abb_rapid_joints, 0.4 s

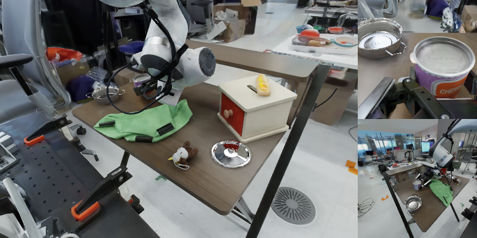R joints -19 73 29 -81 45 131 42, 651 242 40, -2 88 -47, 100 5 6, 64. Camera 275 -385 393, 53 62 -58, 73 -68 -6
MoveAbsJ [-18.7,72.9,29.4,-81.1,45.5,131.3,41.5], vmax, fine, tool0;
g_MoveTo 63.9;

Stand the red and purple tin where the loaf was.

MoveAbsJ [-18.4,76.4,30.1,-78.5,47.2,131.5,43.8], vmax, fine, tool0;
g_MoveTo 23.5;
